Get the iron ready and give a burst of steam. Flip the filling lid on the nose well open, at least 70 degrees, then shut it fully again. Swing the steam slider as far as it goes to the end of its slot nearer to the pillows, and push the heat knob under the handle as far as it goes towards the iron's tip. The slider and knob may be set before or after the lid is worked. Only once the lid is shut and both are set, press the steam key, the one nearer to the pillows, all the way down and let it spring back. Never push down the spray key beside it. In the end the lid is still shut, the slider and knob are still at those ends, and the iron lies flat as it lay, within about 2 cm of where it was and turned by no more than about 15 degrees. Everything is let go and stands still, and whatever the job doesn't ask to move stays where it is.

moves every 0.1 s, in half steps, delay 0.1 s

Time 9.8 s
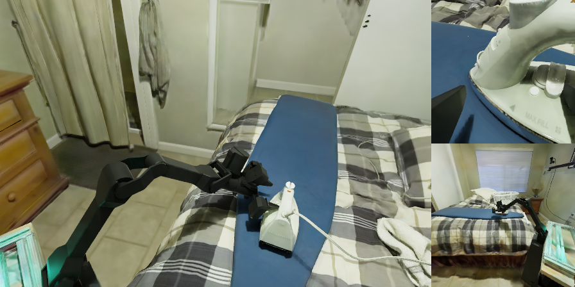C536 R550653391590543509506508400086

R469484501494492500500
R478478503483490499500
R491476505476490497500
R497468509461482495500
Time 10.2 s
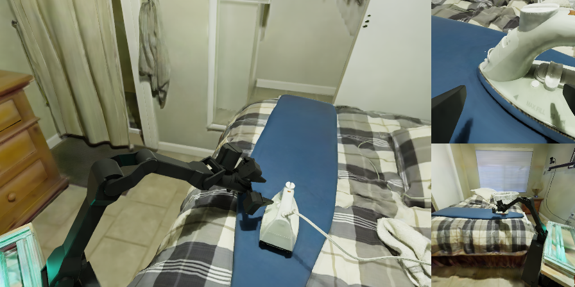C536 R545648392589544511513498401086

R500462508450476495500
R505460509439472494500
R511462509435470493500
R519474513432470492500
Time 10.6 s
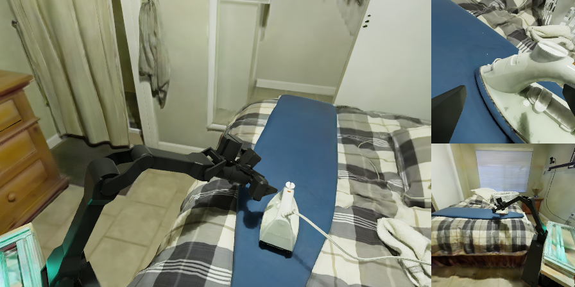C536 R547640394589544511530461413086

R525486513432472492500
R526496511441476493500
R524498509450480495500
R517500507468486497500
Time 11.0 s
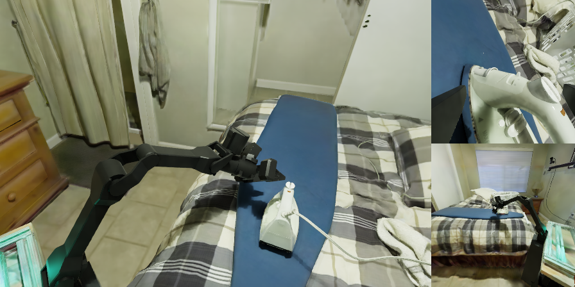C536 R551639397589545509542429443086

R512500505480490498500
R505502503491496499500
hold
hold
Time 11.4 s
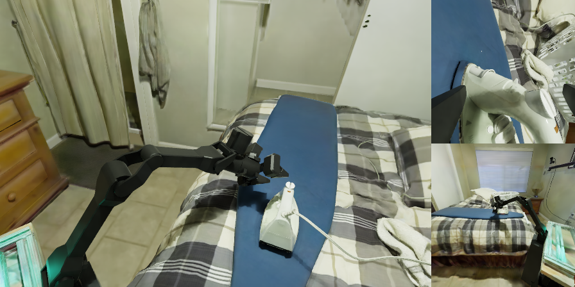C536 R553639397589545509543424452086

hold
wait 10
R512500498
R523500499502502499500
R543502497
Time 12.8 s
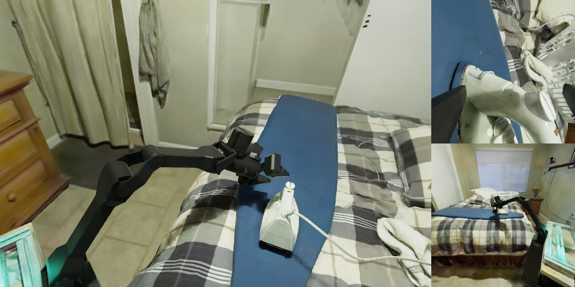C536 R555639397589544509543424451086

R560500498502504499500
R557502495
R544510499502502499500
R524512497
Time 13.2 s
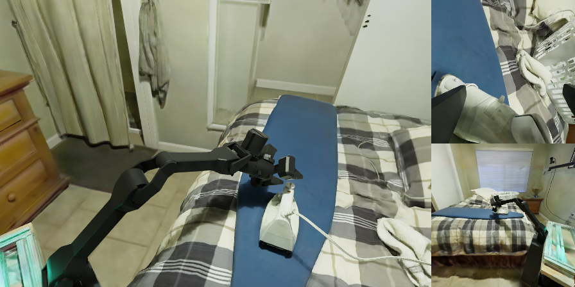C536 R565640396590544507541425449086

R513514496
R508514498
R505512503
R502510506
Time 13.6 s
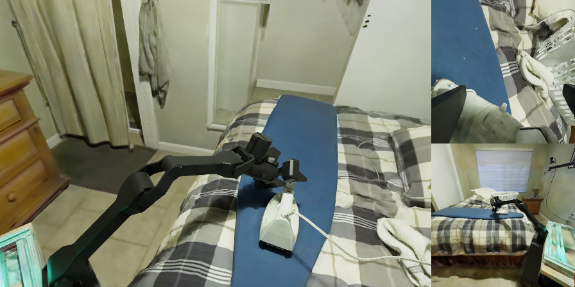C536 R568642396590543508541425448086

R500510506
R501508504
R501506502
R503502510
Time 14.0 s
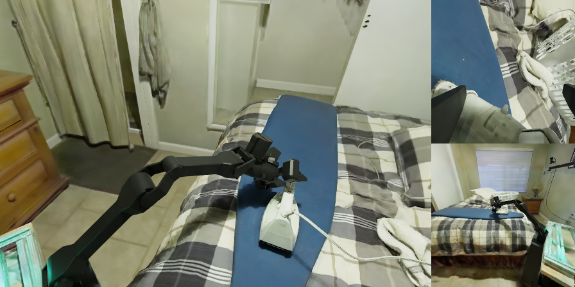C536 R568642396590543507540425448086

R505498517
R506498527500500500500
R506500534501498496500
R508504533501496491500
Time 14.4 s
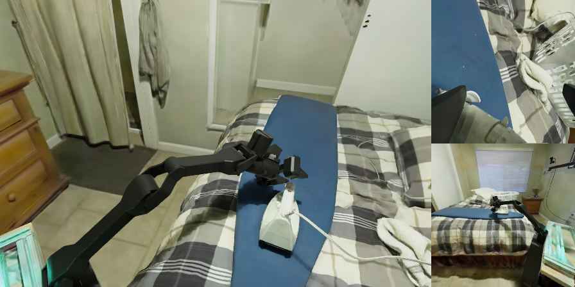C536 R569641399591542507539424448086

R508512531503496491500
R504516528502496493500
R503516522502496493500
R499516517495496497500
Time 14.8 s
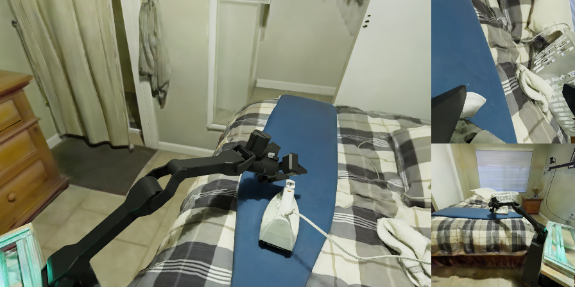C536 R571642405593535510535423446086

R497512516491494499500
R493510517487492500500
R491512519485492498500
R492518515487494500500
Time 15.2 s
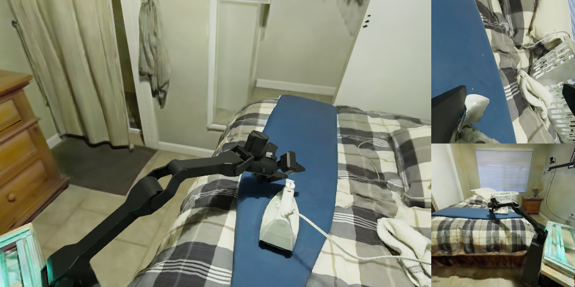C536 R570644409593535513536419454086

R494524508490496503500
R501518497494500502500
R507516489
R511508488497502499500
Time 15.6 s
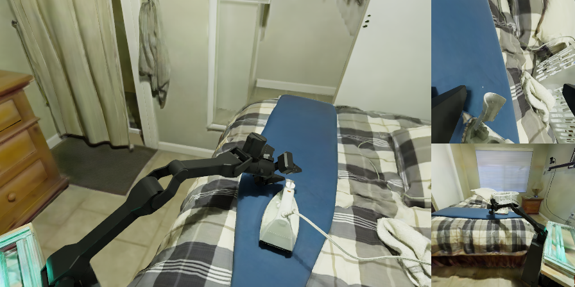C536 R570648409593536512538417458086

R514502485
R508500491
hold
hold
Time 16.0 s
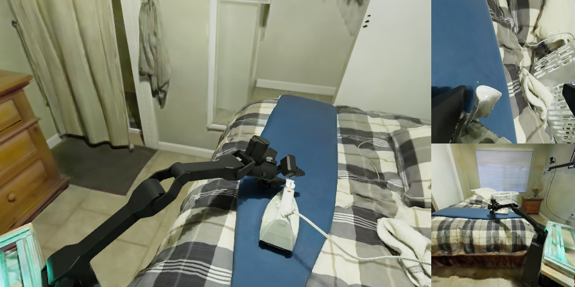C536 R572648407593535510536417458086

hold
R499496504
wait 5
R499496498
R500488494502502499500
R496486489501502502500
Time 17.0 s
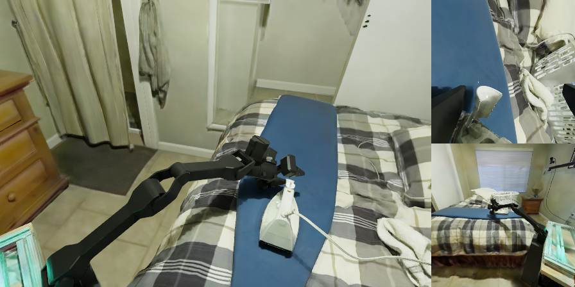C536 R571647407593536511537417459086

R497482484501502504500
R496482480499504504500
R495486478
R494490475
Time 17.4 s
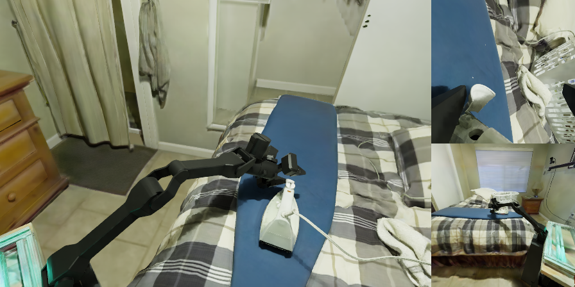C536 R570645404592538510539418458086

R494492473500504500500
R494496473
R491502478
R493504479
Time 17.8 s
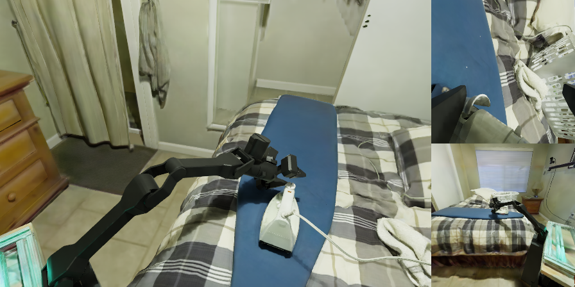C536 R569644400592538508538418458086

R495504483
R497502490
R498502494
R497500503
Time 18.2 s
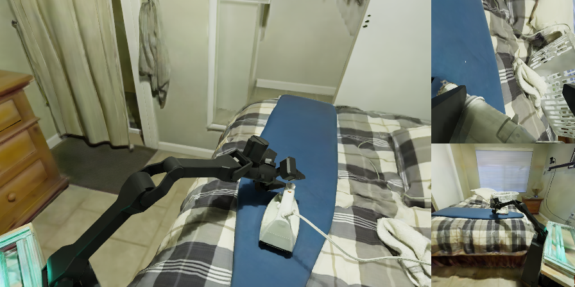C536 R568644398592537509537418457086

R495494510
R492486513503496503500
R487488512504492507500
R483488499508486512500
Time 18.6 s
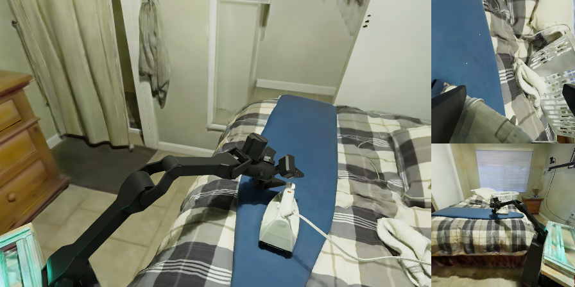C536 R566642400591540511540419458086

R480488489511480515500
R473490479514474525500
R467486475516470533500
R460484473514466540500
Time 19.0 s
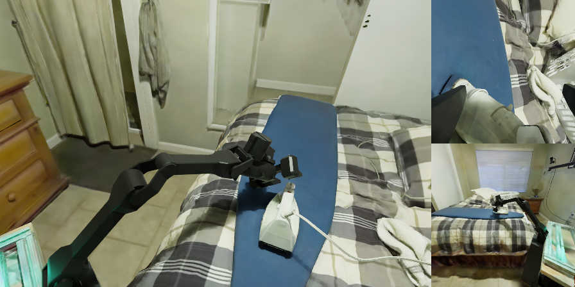C536 R561639397580552529559431458086

R458482473511466541500
R463486476504472534500
R468486478503478529500
R479494488500486521500
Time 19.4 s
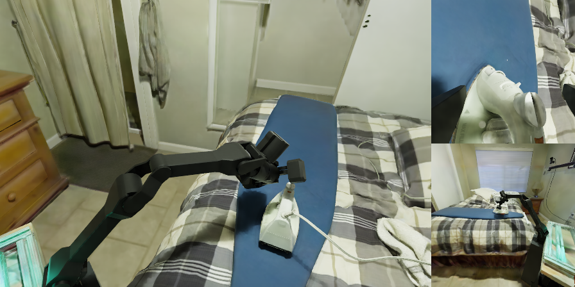C536 R554636392559567546581451468086

R486494490500492513500
R494500495500496506500
hold
hold
